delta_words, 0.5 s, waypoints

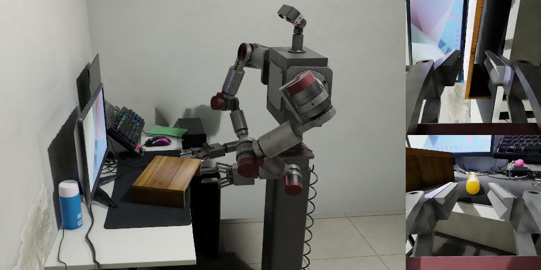R -91 838 1980, -92 6 -39, -39 0 92, 42. L 5 779 1649, -98 12 13, 13 99 10, 34. Camera 856, 0 34 94, 100 0 0

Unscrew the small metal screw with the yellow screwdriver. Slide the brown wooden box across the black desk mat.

R close 1 L right 3 down 6 away 14 tipnear 5 cw 5 tipleft 8 open 1
